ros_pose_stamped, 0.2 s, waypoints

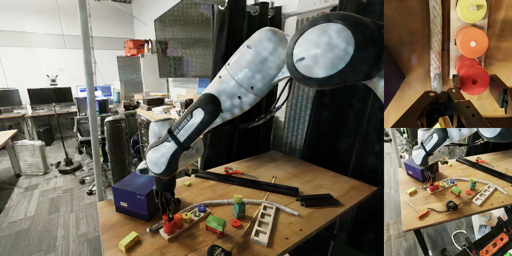R 638 126 79, 0 0 -100, -100 5 0, 36. Camera 136 456 551, 71 -65 -26, -68 -73 -3
pose: {position: {x: 0.6378, y: 0.1259, z: 0.0789}, orientation: {x: -0.690, y: 0.724, z: 0.001, w: 0.000}}
gripper: {position: 0.0355}

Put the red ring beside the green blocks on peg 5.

pose: {position: {x: 0.6384, y: 0.1256, z: 0.0713}, orientation: {x: -0.690, y: 0.724, z: 0.004, w: -0.005}}
gripper: {position: 0.0209}
